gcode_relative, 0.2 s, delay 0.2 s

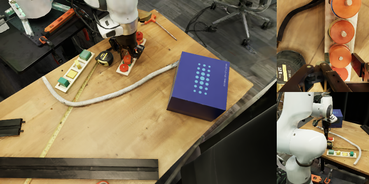R 542 65 38, 0 0 -100, 95 32 0, 35. Camera 878 -259 644, -29 34 -89, 76 65 0

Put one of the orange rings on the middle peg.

G91 G1 X-1.1 Y-0.1 Z6.9 A0.0 B0.0 C0.0 S0.9
